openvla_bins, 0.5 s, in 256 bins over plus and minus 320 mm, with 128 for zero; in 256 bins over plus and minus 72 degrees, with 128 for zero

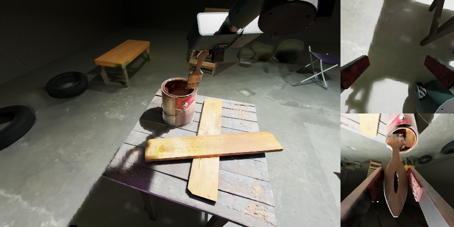R 106 -188 445, -18 0 98, -97 14 -18, 35. L -416 554 666, -1 37 93, 100 3 0, 86. Base. Camera 553, 0 -74 -67

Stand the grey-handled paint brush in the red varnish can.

128 128 128 128 128 128 0 128 128 128 128 128 128 255 136 123 133
